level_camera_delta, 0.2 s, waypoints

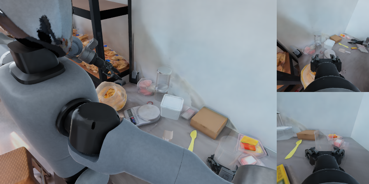R 439 775 491, 52 34 78, 83 0 -56, 102. L -97 523 855, 73 66 15, 20 0 -98, 63. Camera 787, 1 60 80, 100 -1 0

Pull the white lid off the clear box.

R480485483501500500501 L500500500500500500498
